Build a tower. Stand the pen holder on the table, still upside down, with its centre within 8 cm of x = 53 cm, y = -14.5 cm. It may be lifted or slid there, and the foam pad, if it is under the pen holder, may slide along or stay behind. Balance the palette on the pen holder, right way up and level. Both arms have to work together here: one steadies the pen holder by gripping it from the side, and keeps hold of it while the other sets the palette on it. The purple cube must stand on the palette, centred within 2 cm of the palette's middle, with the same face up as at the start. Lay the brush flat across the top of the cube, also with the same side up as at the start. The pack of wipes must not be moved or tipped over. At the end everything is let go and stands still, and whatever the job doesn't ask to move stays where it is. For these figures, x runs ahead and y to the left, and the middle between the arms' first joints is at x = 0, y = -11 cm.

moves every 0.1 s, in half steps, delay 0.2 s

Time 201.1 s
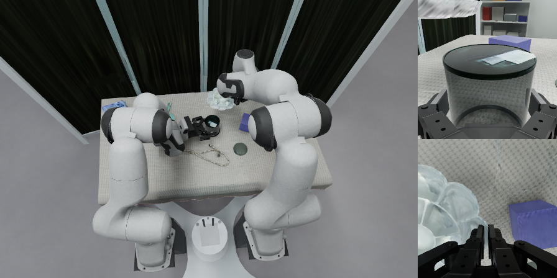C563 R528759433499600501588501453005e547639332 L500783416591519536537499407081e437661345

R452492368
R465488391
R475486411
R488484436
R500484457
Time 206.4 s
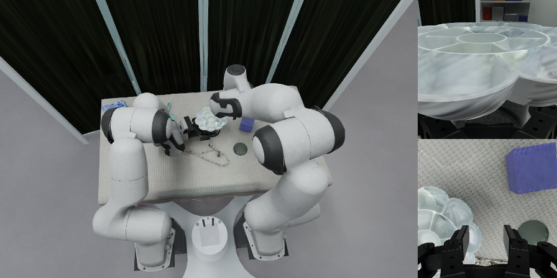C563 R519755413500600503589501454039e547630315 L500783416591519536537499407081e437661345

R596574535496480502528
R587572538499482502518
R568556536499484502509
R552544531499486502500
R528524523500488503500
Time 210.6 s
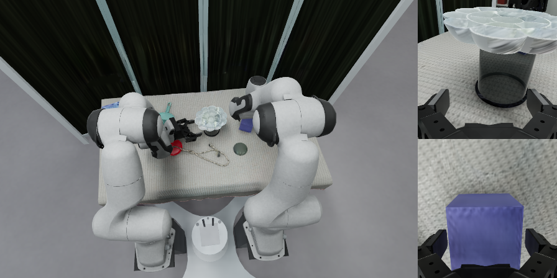C563 R546783419499600498595500468083e552641336 L477783414584533543548493412085e431654339

R500512503503500500460 L405474513449466537500
R502510501501500498460 L410478520449466537500
R502508501501500498460 L412482527451466535500
R502496501501500498460 L419486544452464537500
R502482501 L424490558452464537500
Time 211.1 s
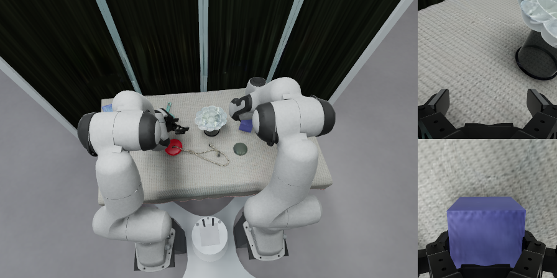C563 R546784420499600500595501469064e551642337 L456781418561566544569482430085e433643329

R497454500 L435494566455466536477
R497454500 L457498557467474528477
R493428500 L459508561467474528482
R495436494 L469516547474480521491
R481410488 L464520561468476526480
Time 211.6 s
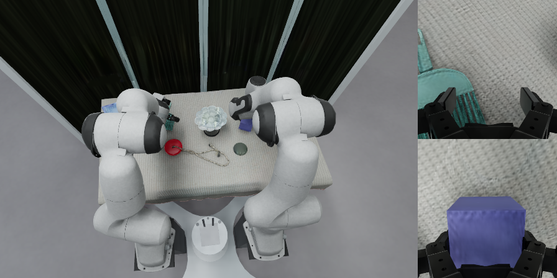C563 R545782421499600501595501469064e551641335 L443777426536587532585482451066e437643327

R484424485 L474520551476482522480
R470402483 L468518569467478528480
R459382481 L469518582462474531488
R448360479 L462516597456470535500
R428354479 L465516596462472534500
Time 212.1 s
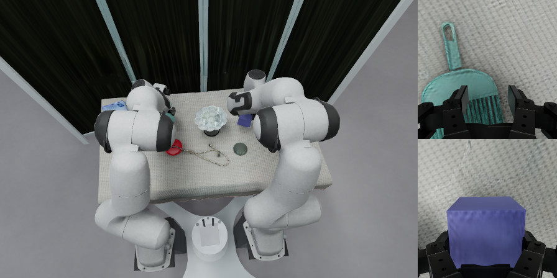C563 R542771422499600502595501469064e550637329 L436777434520596520593488466043e443648332

R414356481 L469520587466476532500
R394388478 L477524560476486525500
R380420477 L482522537484494518500
R374460478 L488518519490498513500
R374488480494502498490 L490510507493498510500
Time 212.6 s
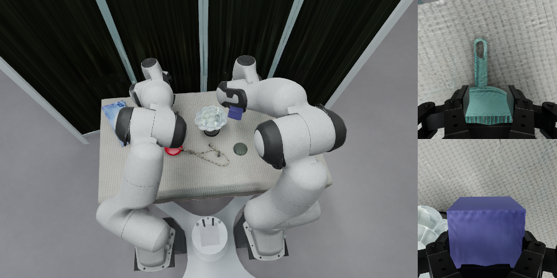C563 R525750420499600503595502469064e548631318 L432778447505600504598496483042e449660341

R389502484495502496490 L490502503494500508500
R404508491494502495490 L492500501494500508500
R427508500496502495490 L494500501495500506500
R444504505496502495490 L499502502
R468496509
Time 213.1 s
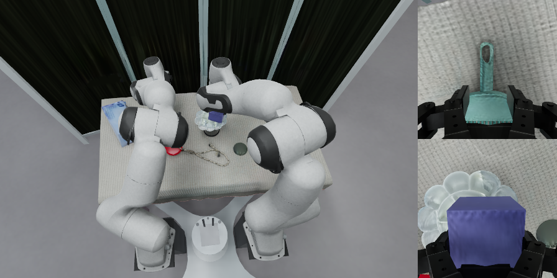C563 R501750416498600502595503469064e544632318 L431779449502600501599498483042e450664343

R487490510
R500486510
R506484509
R505484506
R505486506
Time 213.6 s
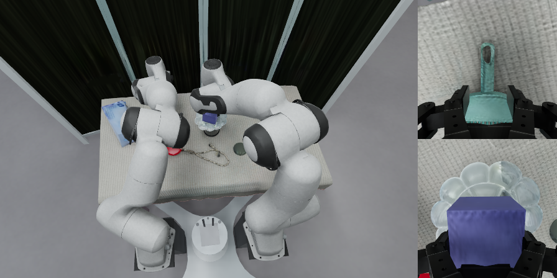C563 R495752416498600501595502469064e541633320 L431780449500600500599500483042e451665344

R503492502
R503496500
hold
hold
hold
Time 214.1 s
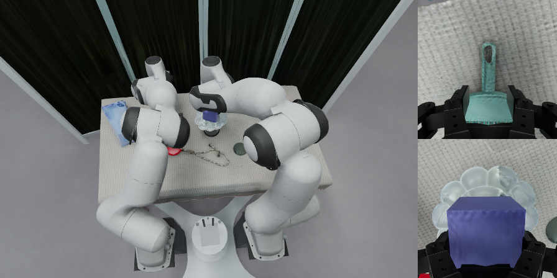C563 R496749417500600501595500468064e541633321 L431780449500600500599500484042e451665344

hold
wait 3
R498508503 L502514507
R494516505 L502530517500502500500
R492522507 L502542517
R492526507 L501556516
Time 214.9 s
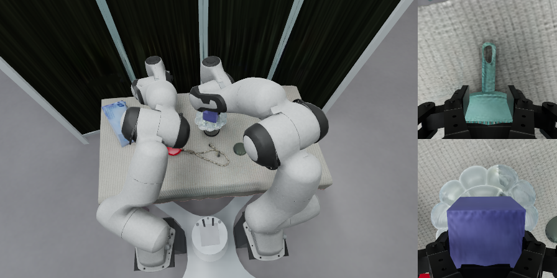C563 R496750416500600500595500468064e541633321 L431780449500600500599500484042e451666344

R491526508 L499560514
R493524510 L498560516
R493518510 L498552519
R493514510 L500544520
R493508510 L501534516
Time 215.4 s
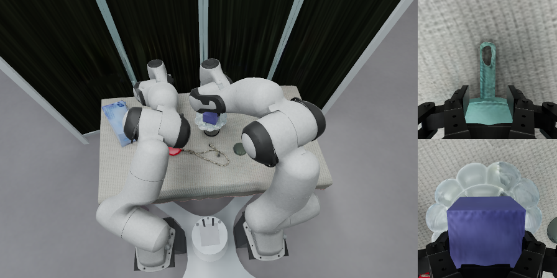C563 R496754416501600498595499468064e541634323 L431787449499600498598501483042e451669346

R493506510 L502528511505500496500
R494504508505500504521 L502522511505500496500
R494502508503500502521 L502518511505500496500
R494502508503500502521 L502516511505502496500
R494502508503498502514 L502514511505502496500
